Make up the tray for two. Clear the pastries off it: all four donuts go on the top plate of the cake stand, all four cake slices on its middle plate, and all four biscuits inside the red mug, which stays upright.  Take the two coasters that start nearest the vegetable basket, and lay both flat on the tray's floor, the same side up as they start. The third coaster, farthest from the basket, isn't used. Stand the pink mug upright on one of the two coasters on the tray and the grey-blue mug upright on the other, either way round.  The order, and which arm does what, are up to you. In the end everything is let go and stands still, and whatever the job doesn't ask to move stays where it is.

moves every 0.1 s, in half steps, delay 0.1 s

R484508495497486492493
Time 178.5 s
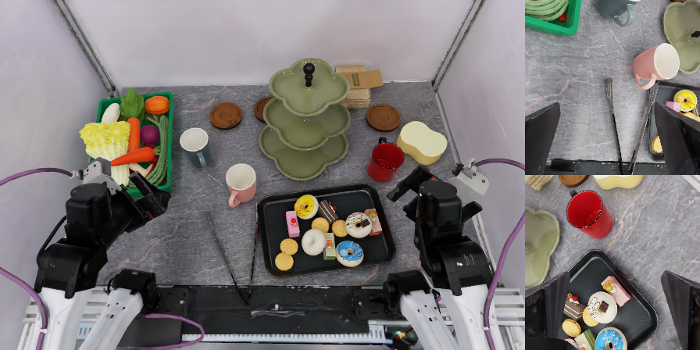C560 R582681342536546581581528448093 L428679339507554584587456521092

R469516490493470483493
R455520485492458477495
R453518483492452475500
R455516483494454474500
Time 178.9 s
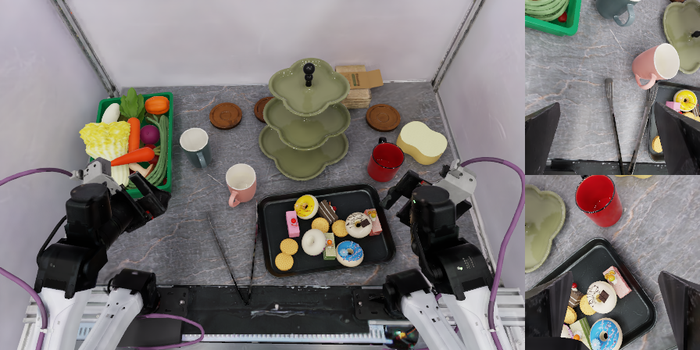C560 R574684341522547585591522464087 L428679339507554584587456521092

R457518485494456474500
R451520487494452474500
R455518487496454476500
R457516487498456476500
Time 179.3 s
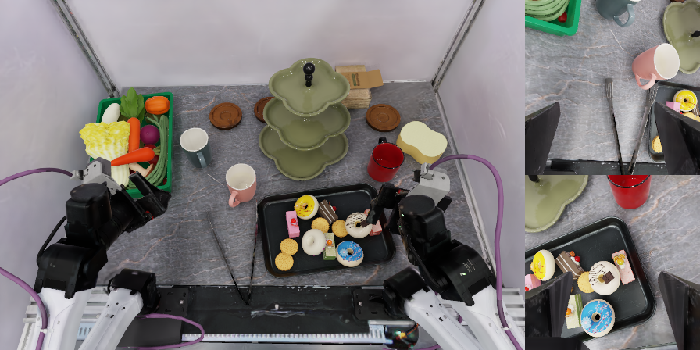C560 R566687339504549587599511489087 L428679339507554584587456521092

R451516487498454476500
R447516486498450476500
R447516486498450476500
R449518489496452476500
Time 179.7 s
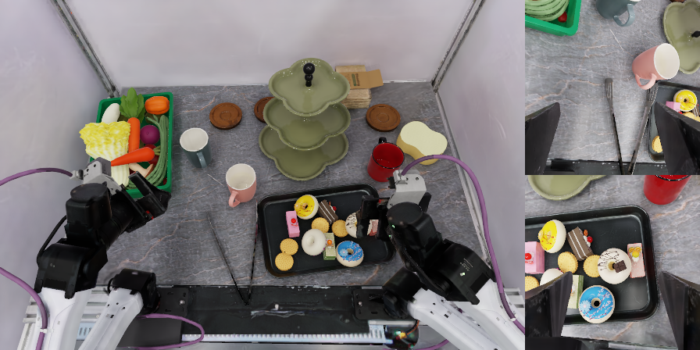C560 R558689337489550586599503511087 L428679339507554584587456521092

R441518488495448478500
R437520490495446478500
R433518489497444480500
R429514489499444482500
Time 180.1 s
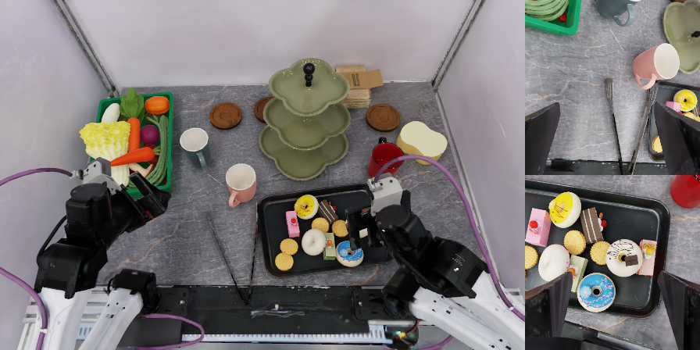C560 R550693334474557578593492537087 L428679339507554584587456521092

R427512489499442484500
R427512489499444484500
R428510491499446484500
R429510489499444484500
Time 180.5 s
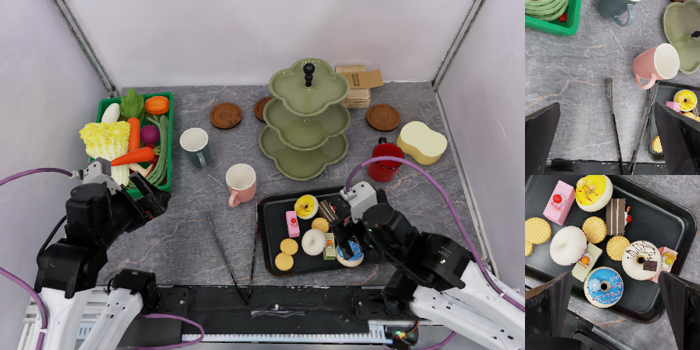C560 R542697332462563567579485560087 L428679339507554584587456521092

R431510489499444486500
R435508490499446488500
R435504490499444490500
R438502492499444490500
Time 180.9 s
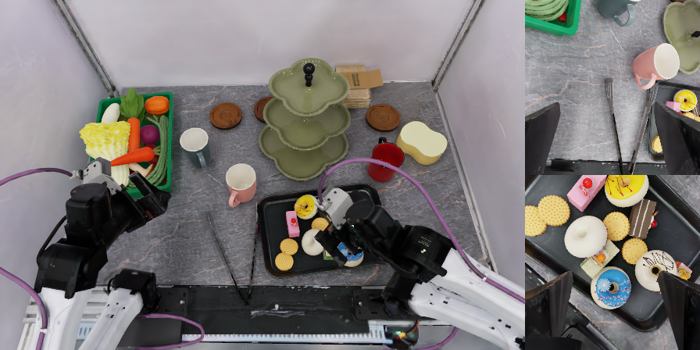C560 R536701330456570555563481575087 L428679339507554584587456521092

R438496494501444490500
R438494498502454496500
R438490502506464502500
R441482506507474509500
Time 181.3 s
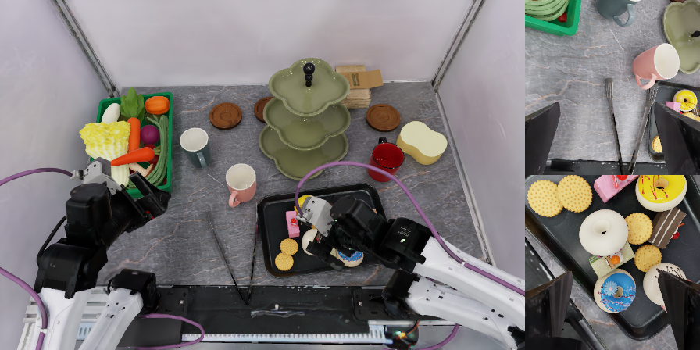C560 R530707328453579540542480589087 L428679339507554584587456521092

R451484507507482511500
R461488509507488511500
R469492512507492511500
R473498510507492511500
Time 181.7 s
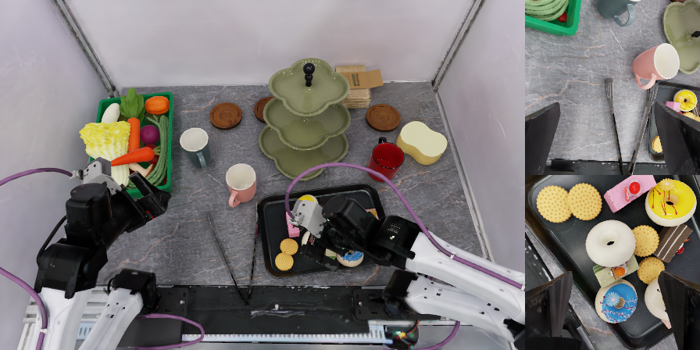C560 R526708329450578538537479590087 L428679339507554584587456521092

R478506507505492508500
R482510505504494506500
R482508507504494506500
R482502507504496506500
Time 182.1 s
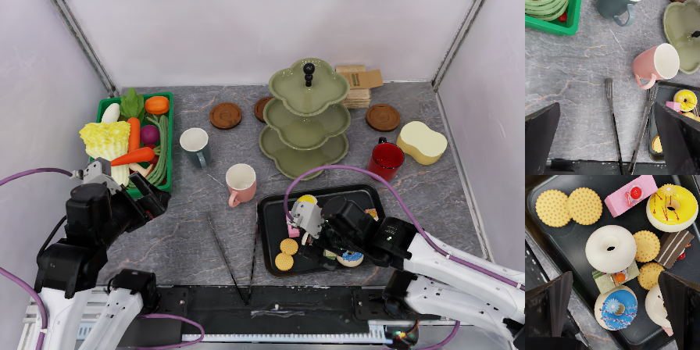C560 R526710329450577538537479591087 L428679339507554584587456521092

R482498507504496506500
R484494505503496508500
R484492505503496508500
R486492503504496506500
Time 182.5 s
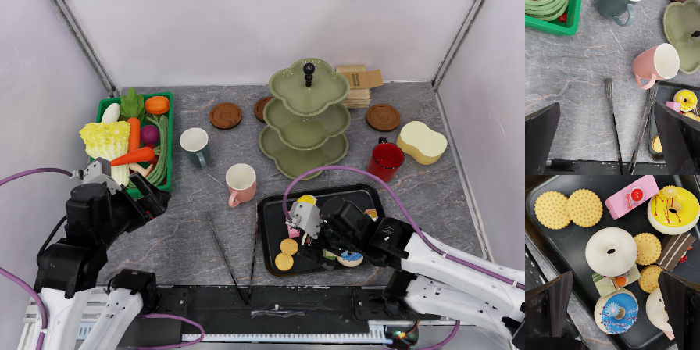C560 R525711329449577538536479591087 L428679339507555584587456521092

R486492503504496506500
R488492503504496506500
R492494501502496504500
R496496500
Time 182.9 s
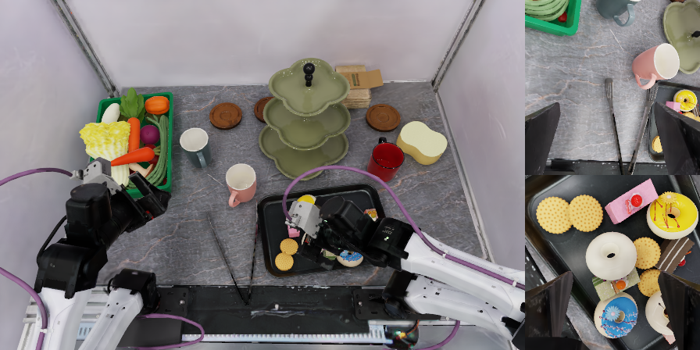C560 R523710330447576538536479591087 L428679339507555584587456521092

R498500500
hold
hold
hold
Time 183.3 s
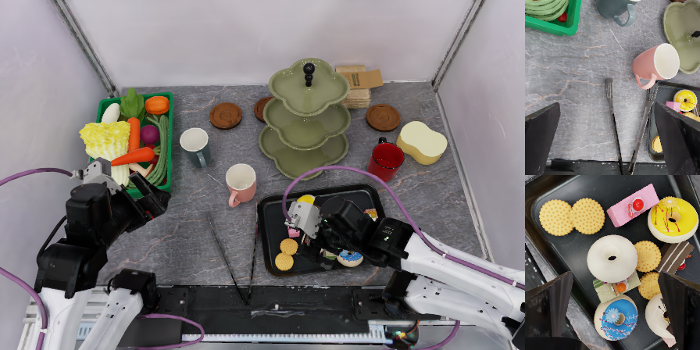C560 R523710330446575538535479591087 L428679339507555584587456521092

hold
R492524501502502502500
R484546505
R486546505
R489544509
R491532513504502504500
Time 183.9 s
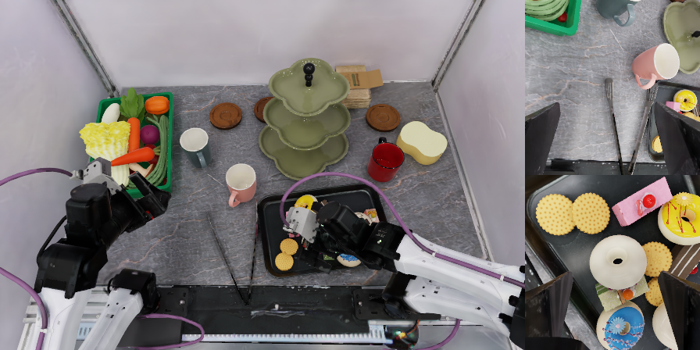C560 R523717329447577536533480592087 L428679339507555584587456521092

R495528512504502504500
R497524514
R495520514
R497520514
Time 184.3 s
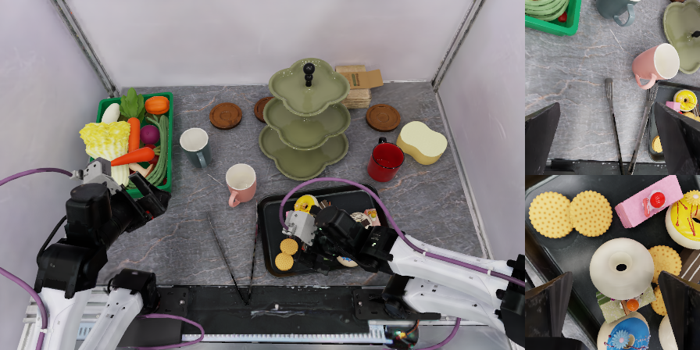C560 R522722330446576537534479592087 L428679339507555584587456521092

R499520510
R499516510
R497514510
R497516508
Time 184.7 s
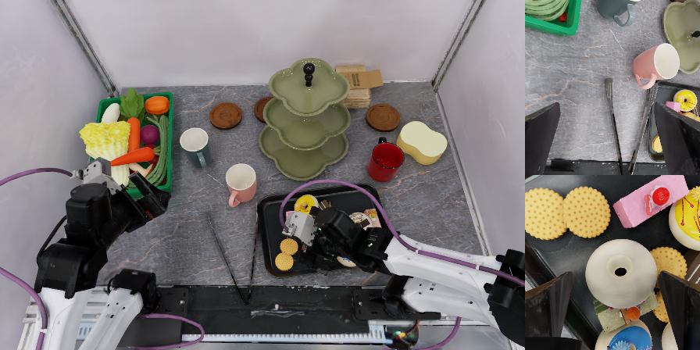C560 R523726331447576537534479592087 L428679339507555584587456521092

R498514506
R498508506
R498502504
R498498504
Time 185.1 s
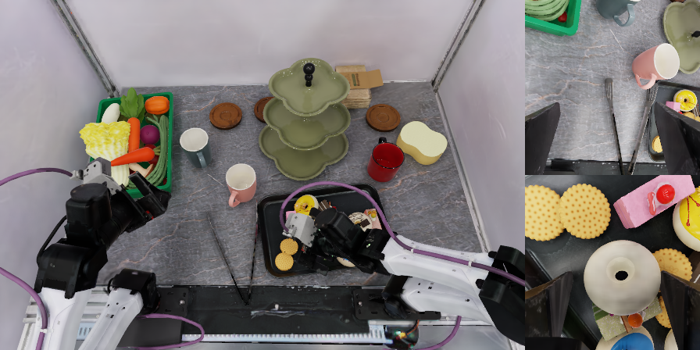C560 R522728331447576537534479592087 L428679339507555584587456521092

hold
hold
hold
R502502502498502498465
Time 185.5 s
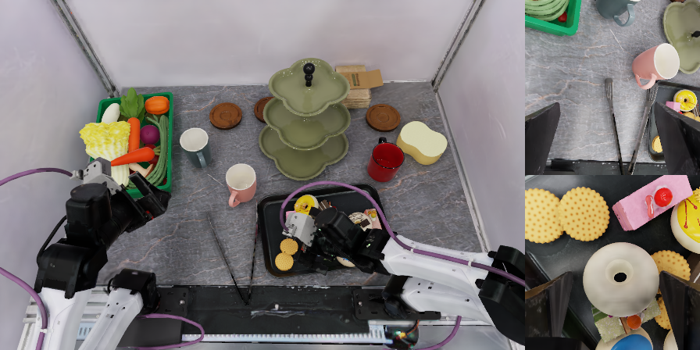C560 R522728332446576537534479592087 L428679339507555584587456521092

R500502500498502498465
R500502500498502500475
R500498502500502500486
R500498500500502500486
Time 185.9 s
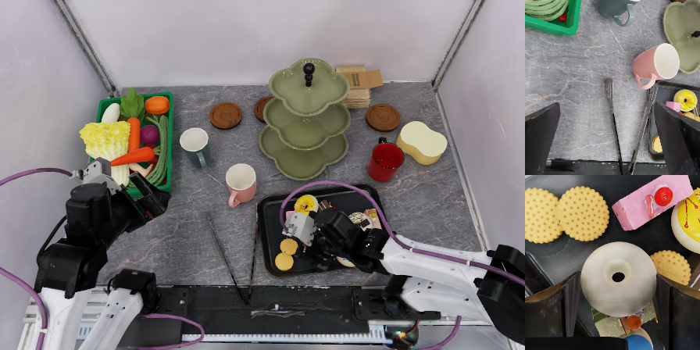C560 R522728332447576537534479592067 L428679339507555584587456521092

R500498500500500500486
R500488500502500502490
R500478500506500506490
R508464495502500502490
R517456489496500496490
R508432495495500492490
R492404505496500494490
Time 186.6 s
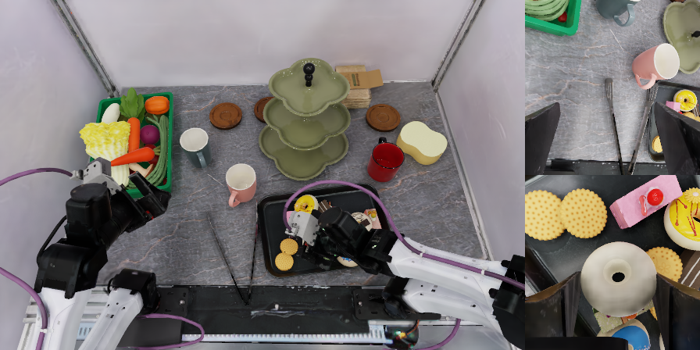C560 R523722331446575538534478591067 L428679339507555584587456521092

R489422507
R500456502
R513496491495500492490
R515506491495500492490
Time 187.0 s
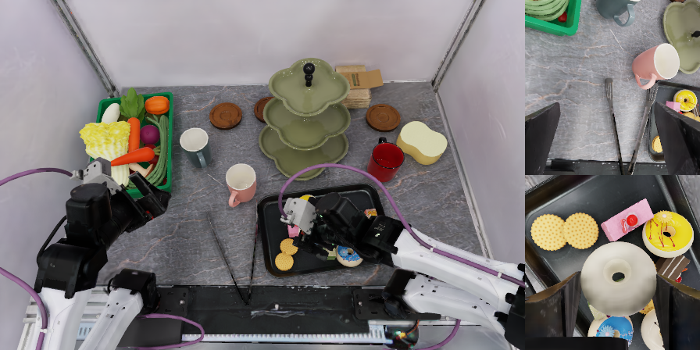C560 R521713333445575538534478591067 L428679339507555584587456521092

R508500495
R504496498
R500494500
R498492502
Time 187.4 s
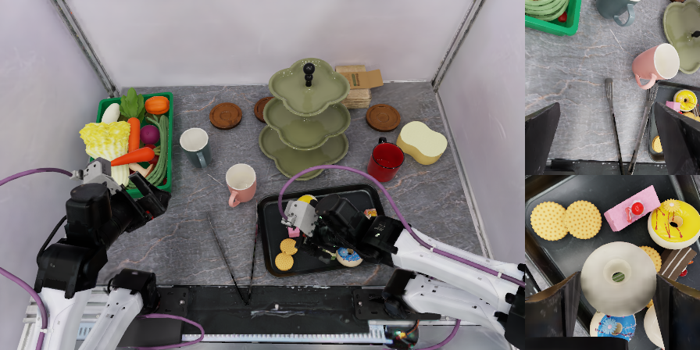C560 R522714332447577537534479592067 L428679339507555584587456521092

R496492504
R496492504
R498496502
hold
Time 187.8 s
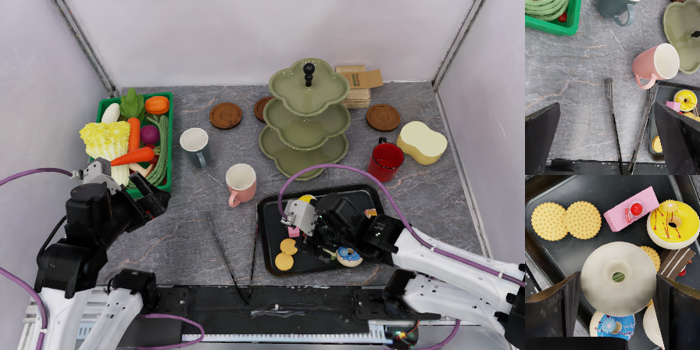C560 R522713332447576537534479592067 L428679339507555584587456521092

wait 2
R502468524507514509490
R505438546515528517490
R504410566522538528490
R505396573526544532490
R505396573526544534490
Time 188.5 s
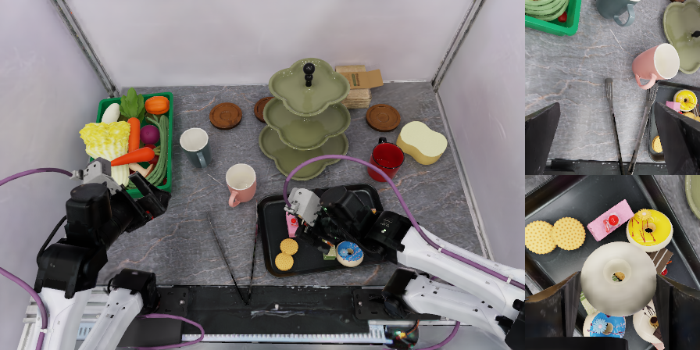C560 R522703339446568550547476585067 L428679339507555584587456521092

R503394574526544534490
R503392576528544536490
R503388578530544536490
R505386578530546538490
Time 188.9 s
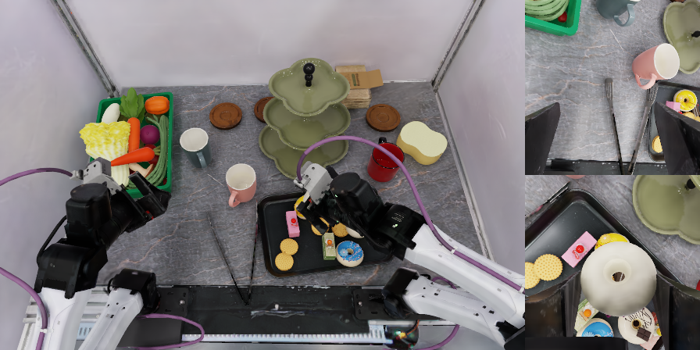C560 R523689348449554567565474571067 L428679339507555584587456521092

R507384579530546538490
R507380579530546538490
R509382579530546538490
R509386577530546538490
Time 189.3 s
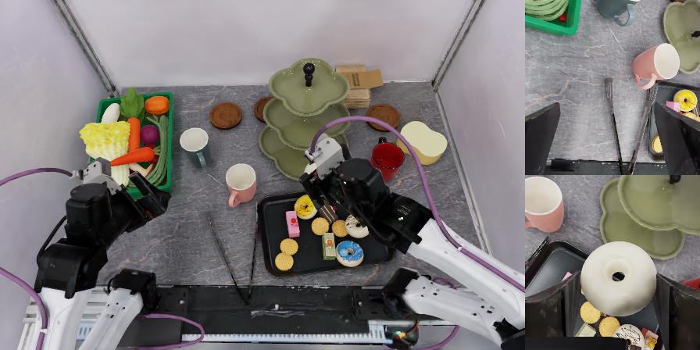C560 R524673358456537582581477554067 L428679339507555584587456521092

R513384575530546538490
R515382573532546538490
R517380571531546540490
R519378569533546540490
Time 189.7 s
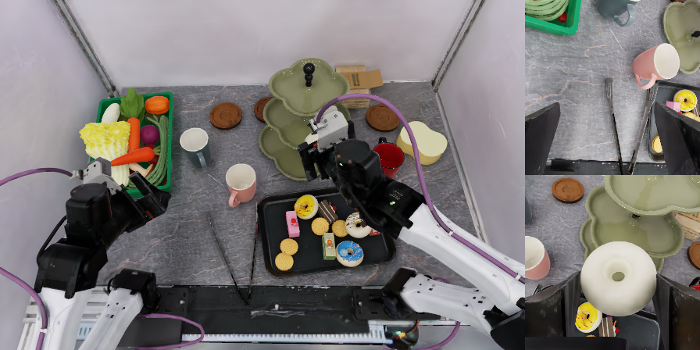C560 R524660369469523592592483535067 L428679339507555584587456521092

R520378567533546540490
R514388565530540536490
R508396563526534532490
R507426543518524525490
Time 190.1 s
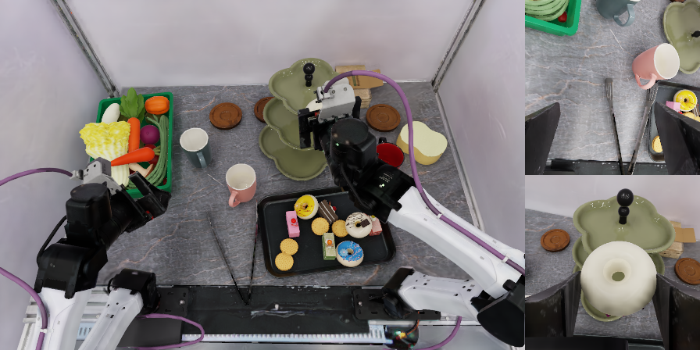C560 R524647377483510598598491518067 L428679339507555584587456521092

R508452523513516519490
R512476507509510513490
R510484503505508510490
R508486503505506508490
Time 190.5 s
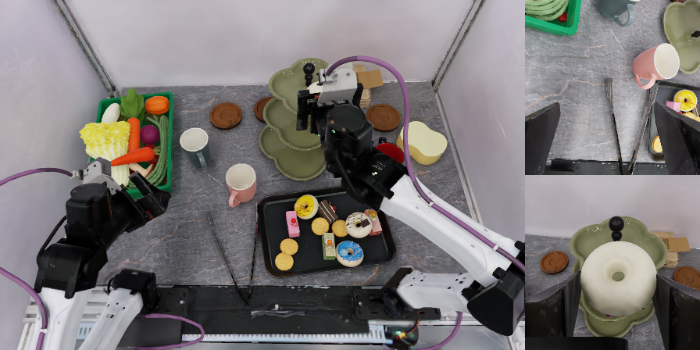C560 R524641381489504599599496511067 L428679339507555583587456521092

R506486502505504508490
R504488500506502506490
R502490500504502506490
R502496500
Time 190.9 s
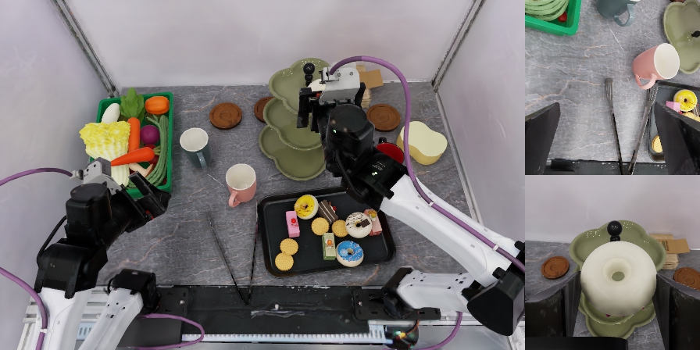C560 R525639381491502600600499509067 L428679339507555583587456521092

hold
hold
hold
hold
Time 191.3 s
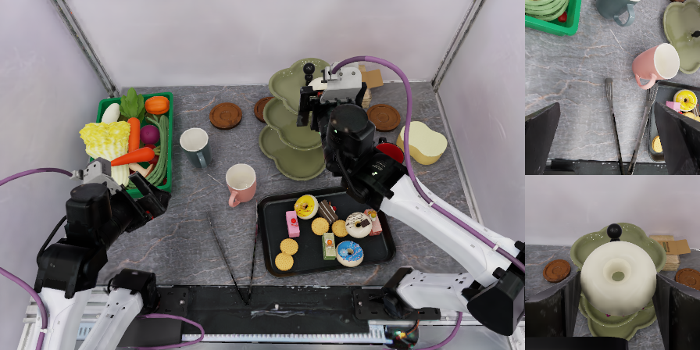C560 R525639382492501600600500508067 L428679339507555583587456521092

R498496528502504498490
R496490558506510500490
R494482584510514501490
R489486569508510501490
R491488568508510499490
R493484570508510497490
